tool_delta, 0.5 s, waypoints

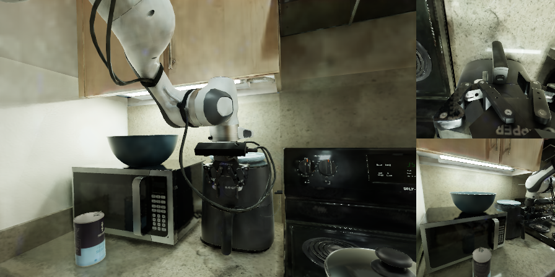R 57 179 618, 5 99 14, -95 0 32, 57. Camera 391, 0 1 100, 100 2 0

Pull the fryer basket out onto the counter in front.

R494506506500502500499
